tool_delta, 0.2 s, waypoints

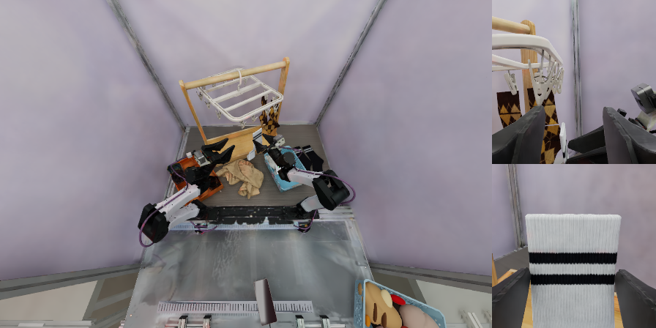R 55 634 534, -58 -40 71, 78 -2 63, 64. L -94 520 410, 58 -68 45, 62 2 -78, 42. Camera 950, -3 86 50, 100 3 0

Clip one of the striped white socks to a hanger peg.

R520509519495510497494 L491496498501495497499
